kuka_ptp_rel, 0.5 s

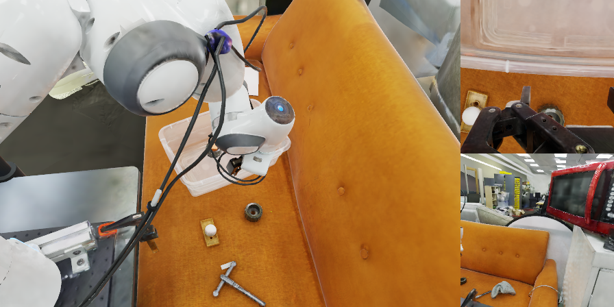R joints 24 61 10 -102 27 161 69, 477 357 176, -14 26 -96, 92 39 -3, 82. Camera 360 -199 984, 7 60 -79, 99 -12 0

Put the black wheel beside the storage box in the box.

PTP_REL {A1 -3.00, A2 5.63, A3 -1.64, A4 5.67, A5 -4.90, A6 -3.34, A7 -7.31}
GRIP(81.6)
